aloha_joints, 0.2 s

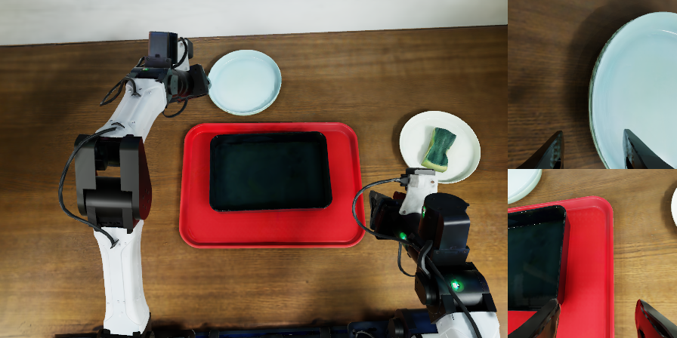R joints 0 37 23 -26 -7 13, 251 -224 156, 76 13 -63, -2 -98 -22, 47. L joints -7 138 109 -28 16 -17, 580 138 58, 49 -34 -81, 1 -92 39, 37. Camera 21 21 916, 37 0 -93, -4 -100 -2
[-0.114, 2.410, 1.908, -0.483, 0.284, -0.301, 0.40, -0.003, 0.654, 0.409, -0.447, -0.127, 0.220, 0.51]

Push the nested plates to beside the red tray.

[-0.132, 2.471, 1.949, -0.450, 0.272, -0.316, 0.40, -0.003, 0.654, 0.409, -0.447, -0.127, 0.220, 0.52]
